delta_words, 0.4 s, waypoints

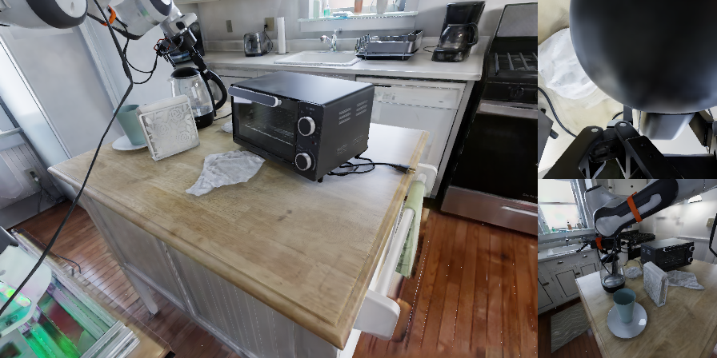R -255 203 1079, 40 91 13, -30 0 95, 54. Camera 391, -4 55 84, 100 8 0

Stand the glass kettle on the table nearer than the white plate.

R right 0 close 54
